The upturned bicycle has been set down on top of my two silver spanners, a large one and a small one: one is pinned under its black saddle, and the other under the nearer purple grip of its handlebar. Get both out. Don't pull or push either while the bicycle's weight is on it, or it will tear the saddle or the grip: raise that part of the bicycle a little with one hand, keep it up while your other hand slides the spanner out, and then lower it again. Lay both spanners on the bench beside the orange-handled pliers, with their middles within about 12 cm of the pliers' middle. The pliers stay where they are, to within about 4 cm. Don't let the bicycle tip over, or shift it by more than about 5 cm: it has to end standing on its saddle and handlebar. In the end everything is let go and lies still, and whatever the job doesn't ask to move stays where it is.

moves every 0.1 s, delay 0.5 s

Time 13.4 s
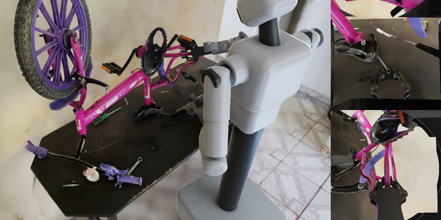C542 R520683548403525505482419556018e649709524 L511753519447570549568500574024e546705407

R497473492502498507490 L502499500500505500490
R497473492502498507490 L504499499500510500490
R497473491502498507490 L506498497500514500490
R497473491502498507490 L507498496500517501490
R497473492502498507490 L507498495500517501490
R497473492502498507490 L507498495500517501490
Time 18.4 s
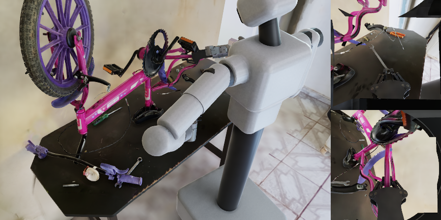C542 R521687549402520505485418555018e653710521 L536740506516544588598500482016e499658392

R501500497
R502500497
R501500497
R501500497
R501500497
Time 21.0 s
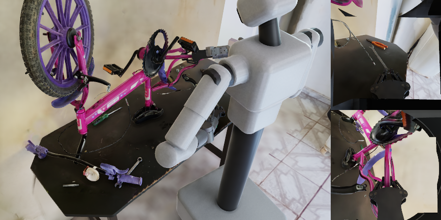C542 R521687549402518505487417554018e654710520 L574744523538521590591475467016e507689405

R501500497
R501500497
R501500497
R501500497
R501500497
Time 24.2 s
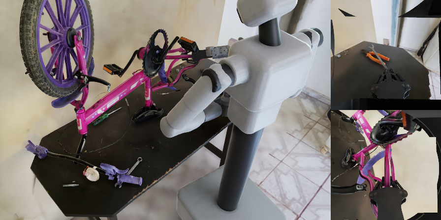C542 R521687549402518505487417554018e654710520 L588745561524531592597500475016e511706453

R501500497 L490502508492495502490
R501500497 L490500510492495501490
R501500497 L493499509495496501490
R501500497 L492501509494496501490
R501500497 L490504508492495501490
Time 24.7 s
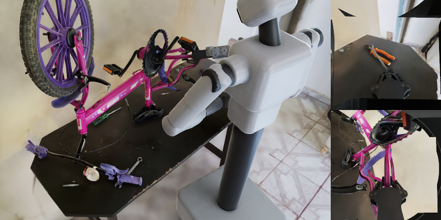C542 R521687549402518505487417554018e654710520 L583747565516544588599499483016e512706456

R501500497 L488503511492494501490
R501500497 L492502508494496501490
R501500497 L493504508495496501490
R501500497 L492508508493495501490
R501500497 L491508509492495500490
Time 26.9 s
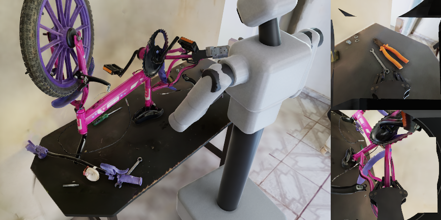C542 R521687549402518505487417554018e654710520 L575748572502560580600500498029e519708463

R501500497 L510499491506505499500
R501500497 L508498493506504499500
R501500497 L505500494504503499500
R501500497 L504500495503502500506
R501500497 L505499495504503500506
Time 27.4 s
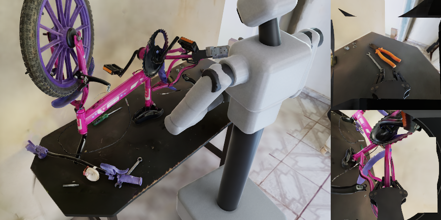C542 R521687549402518505487417554018e654710520 L580745569510548587599499490029e515707458

R501500497 L506499495504503499500
R501500497 L504501495504502500500
R501500497 L504500495504502500500
R501500497 L504501495503503499500
R501500497 L503501496502502499500
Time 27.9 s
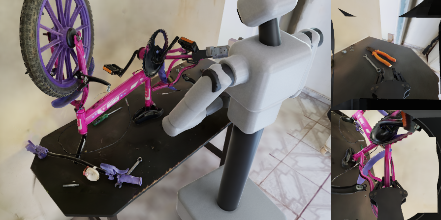C542 R521687549402518505487417554018e654710520 L584744566516539591599499484033e512706455

R501500497 L501501498502501500500
R501500497 L502500498
R501500497 L502501497502501500500
R501500497 L503500497502502500500
R501500497 L502502497501502500500
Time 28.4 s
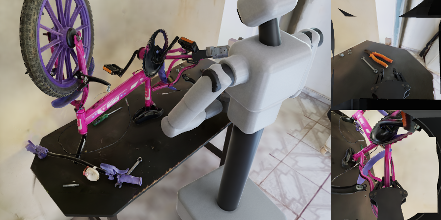C542 R521687549402518505487417554018e654710520 L586743564520532592598498479035e511706454

R501500497 L501500498502501500500
R501500497 L501500499
R501500497 L502501498502501500500
R501500497 L502500498
R501500497 L502501497501502500500
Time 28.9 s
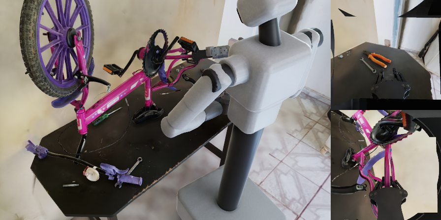C542 R521687549402518505487417554018e654710520 L588742563522529593597499477035e511706453

R501500497 L501500498502502500500
R501500497 L501500498
R501500497 L501500498502501500500
R501500497 L502500498
R501500497 L501502499
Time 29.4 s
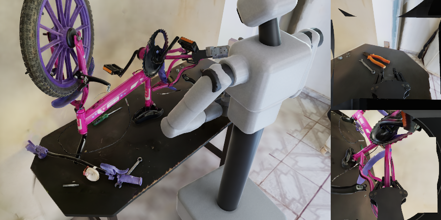C542 R521687549402518505487417554018e654710520 L589742562524526594597499475035e511706452

R501500497
R501500497
R501500497
R501500497
R501500497
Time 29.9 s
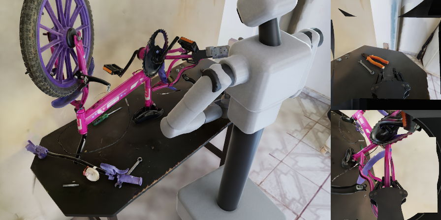C542 R521687549402518505487417554018e654710520 L590742561526523594596500474035e511706451

R501500497
R501500497
R501500497
R501500497 L498501497500500498500e499500496
R501500497 L493504489498498494500e499501484
R501500497 L485508479496495490500e499501468
R501500497 L479509469495493485500e499499454
R501500497 L473510460494491483500e499494443
R501500497 L466508452495490483500e498487436
R501500497 L463504446496490483500e497479434
R501500497 L461500444496490485500e496470436
R501500497 L462493444498490488500e495464441
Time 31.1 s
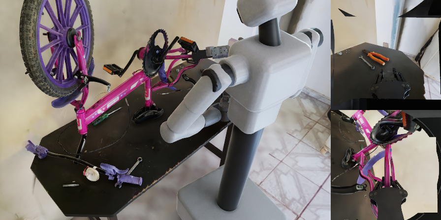C542 R521687549402518505487417554018e654710520 L587743556525522594597489477035e511705443

R501500497 L465487446500492490500e494459449
R501500497 L471484451500495492500e492457458
R501500497 L476481458501496494500e490459469
R501500497 L483480467502497496500e491465479
R501500497 L489484476501499497500e492473486
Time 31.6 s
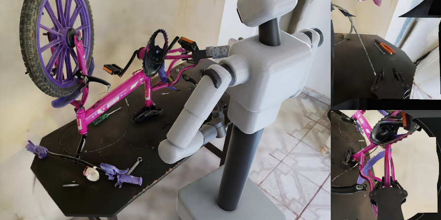C542 R521687549402518505487417554018e654710520 L570744531516522596591460494035e509696414

R501500497 L494489487e495483492
R501500497 L497495495e498492497
R501500497 L499498499
R501500497
R501500497
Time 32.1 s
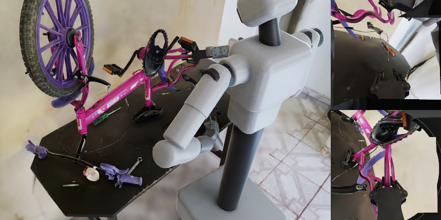C542 R521687549402518505487417554018e654710520 L558735510510518598586449500035e506679397

R501500497
R501500497
R501500497
R501500497
R501500497
R501500497 L495500503500498500500e502501499
R501500497 L482503510498492501500e507505497
R501500497 L464507518496484502500e515510495
R501500497 L445509522494477502500e523514493
R501500497 L428511518492471501500e529515491
R501500497 L413512506489466501500e536515489
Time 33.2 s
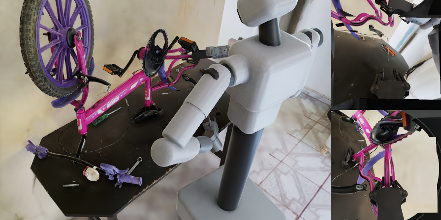C542 R521687549402518505487417554018e654710520 L556733508510518598586448500035e506675394

R501500497 L404513488487462501500e541514489
R501500497 L401514466485459500500e545513490
R501500497 L406515443483458498500e548510491
R501500497 L416513422482457498500e549507493
R501500497 L432509406482459498500e547503495
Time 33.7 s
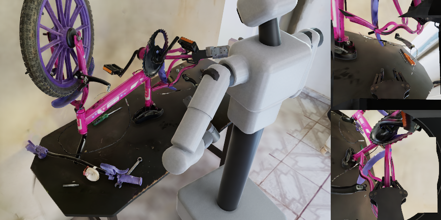C542 R521687549402518505487417554018e654710520 L530738515473529592580453538035e515680392

R501500497 L451506400482462497500e544500496
R501500497 L467501402483466496500e540498498
R501500497 L481497413486472496500e533497499
R501500497 L491496433489480498500e525496499
R501500497 L498497459493488499500e515498500
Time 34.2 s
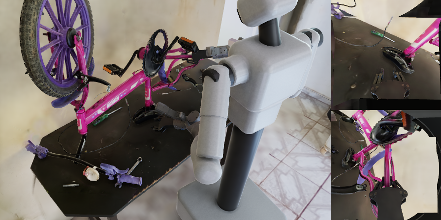C542 R521687549402518505487417554018e654710520 L484746488423551538528474592035e537686388

R501500497 L500499484497495499500e506500501
R501500497 L500500496
R501500497
R501500497
R501500497
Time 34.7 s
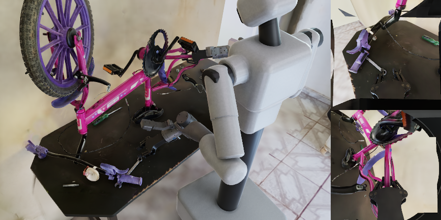C542 R521687549402518505487417554018e654710520 L471746447420559484480499598035e554685387

R501500497
R501500497
R501500497
R501500497
R501500499 L501501500501499500500
R502500502 L501502500501498499500
R502499504 L500504500e521510512
R502499507 L499504500500498499500e527512516
R502499508 L502505498501497498500
R502499510 L500503500501498499500
R502498512 L500503500501498499500e512507510
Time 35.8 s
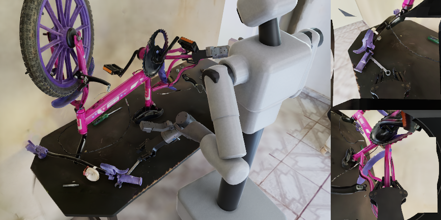C542 R521687549402518504487417554018e654710520 L472746444422559481476500597035e556685387

R502498514 L500503499e514508512
R502498514 L500503499501498499500
R501498516502503500490 L500503499
R501498517502503500490 L500503500500498498500
R501498517501504500490 L500504499
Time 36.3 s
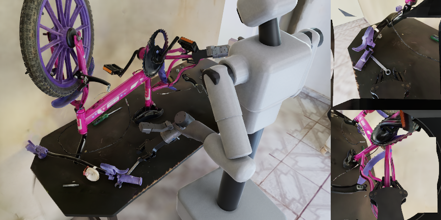C542 R521687549402518501485418555019e654709521 L472748444424561479473500596035e563689392

R502498516501504500490 L499502500
R501498517501504500490 L500503500501499499500e506504506
R501498518501504500490 L500503500501498499500e506505508
R501498518501504500490 L500503500
R501498518501504500490 L500502500500499499500
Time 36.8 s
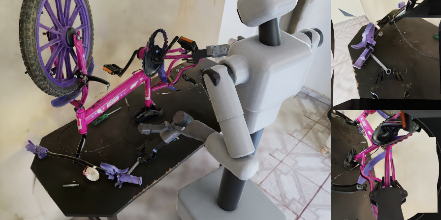C542 R521687549402519500484417554019e653709522 L472750444426563477471500596035e566691395

R501498518501504500490 L500503500500498499500
R501498518502504501490 L500503499
R501498519502504501490 L500503499501498499500
R501498518501504500490 L500503500
R501498518501505500490 L500502500500499499500
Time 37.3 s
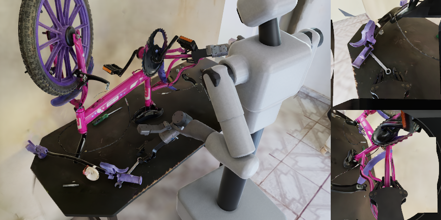C542 R521687550402519500484418554019e653709523 L472751444427565476469500595035e567693397

R501498518501505500490 L500503499500499499500
R501498518501504500490 L500502499
R502498518501504500490
R502498517501504500490
R502498516501504500490
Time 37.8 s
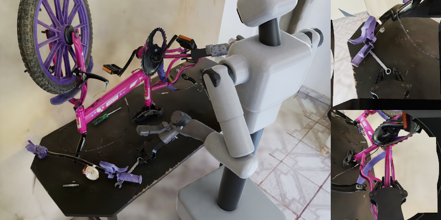C542 R520687551402519499484417554019e652709523 L472752444429566475466499594035e567694398

R502498516501504500490
R502498516501504500490
R502498516501505501490
R502498516501505501490
R502498516502504500490
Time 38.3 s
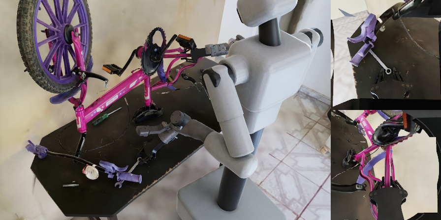C542 R520687551402519499484418554019e652709524 L472753443430567474465500594035e567694399

R503498516502504500490
R503498516502504500490
R502498516501504500490 L500502501
R502498516501504500490 L500503501
R503498516501504500490 L500502501500500499464
R503498516501504500490 L501502501500500499464
R502498516501504500490 L501501501500500500477
R502498516502504500490 L500501501500500500478
R503498516502504500490 L501501501500500499478
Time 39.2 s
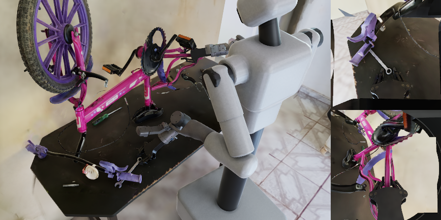C542 R520687551402519500484418554019e652709524 L472753443430566474465500594035e567695399

R503498516501504500490
R502498516501504500490 L503500504
R502498516502504500490 L504499506
R502498516502504500490 L507499510500501500490
R503498516501504500490 L508499513500503500490
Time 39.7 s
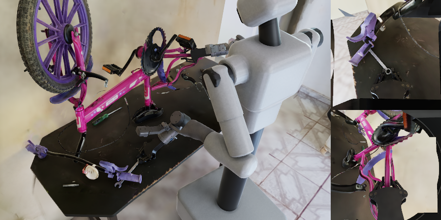C542 R520687551402519499484418554019e652709524 L472753443430566474465500594022e567695399

R503498516501504500490 L509499514501503500490
R502498516502504500490 L508499512501503500490
R502498516502504500490 L508498512500503500490
R502498516502504500490 L508498513500503500490
R503498516501504500490 L507498513500503500490
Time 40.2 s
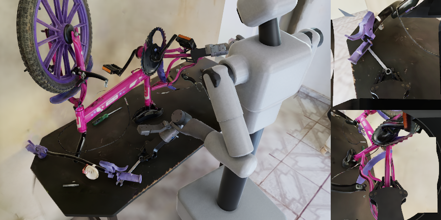C542 R520687551402519499484418554019e652709524 L474753446430567475466500594022e567696400

R503498516501504500490 L507498513500504500490
R502498516502504500490 L506498512500503500490e505501504
R502498516502505500490 L507498512500503501490e506501504
R502498516502505500490 L508498513501504501490
R503498516501504501490 L508498513500504500490
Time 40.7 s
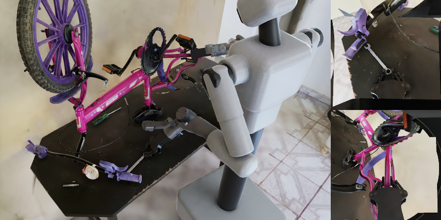C542 R520687551402519499484418554019e652709524 L478753452429567479471500596022e568696401

R503498516501504501490 L507497512500504501490
R502498516501504500490 L505497511500503501490
R502498516501505500490 L507495509500505503490
R502498516501505500490 L508492509500508505490
R502498516501504500490 L511492508500509505490
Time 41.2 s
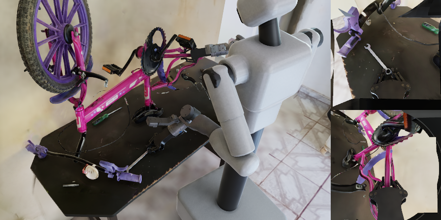C542 R520687551402519500484417554019e652709524 L482753458428567483477500597022e569696401

R502498516501504500490 L508494506500507503490
R502498516501504500490 L507494506500506503490
R503498516501504500490 L506492506500507505490e504490492
R503498516501504500490 L508493506500507505490e504489491
R502498516501504500490 L508495504500506504490
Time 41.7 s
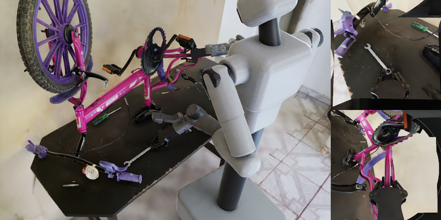C542 R520687551402519499484418554019e652709524 L486751464424564491487499599022e569694399

R502498516501504500490 L505496504500505503490
R503498516501504501490 L505496503500504502490
R503498516502504501490 L505495504500504503490
R502498516502505500490 L504494504500505503490
R502498516501505500490 L504496504500505503490
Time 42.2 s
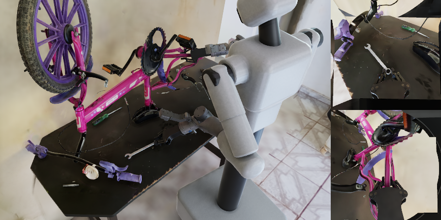C542 R520687551402519499484418554019e652709524 L490748467419558500499499600022e570689394

R502498516501505500490 L503495503500504503490
R502498516501504500490 L503497503500503502490
R502498516501504500490 L503496502500503502490
R502498516501504500490 L503496502500503502490e504496498
R503498516501504500490 L502497502e504496499
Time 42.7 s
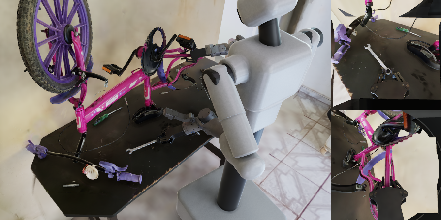C542 R520687551402519499484417554019e652709524 L492747469416554507507499600022e569686391

R503498516501504500490 L501497501500501501490
R502498516501504500490 L501497502500502502490
R502498516501504500490 L501497502500502502490
R503498516501504500490 L502497502500502502490
R503498516501504500490 L501496502
